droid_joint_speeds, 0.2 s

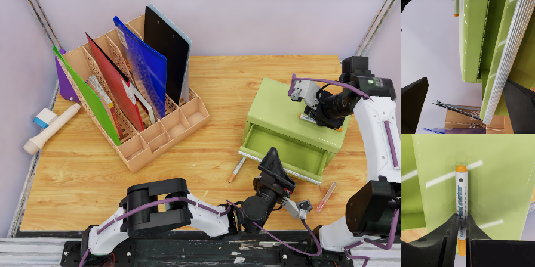R joints -5 87 87 -69 -19 -72, 331 -313 212, 37 29 -88, 89 -38 25, 12. L joints -82 127 67 65 -48 92, 226 -180 171, 84 -54 5, 2 -7 -100, 91. Camera -167 7 972, 51 1 -86, 2 -100 -1

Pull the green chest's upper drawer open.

[-0.01, 0.04, 0.18, -0.13, -0.02, -0.03, 1.00, 0.00, -0.01, 0.00, -0.01, 0.02, -0.01, 0.00]
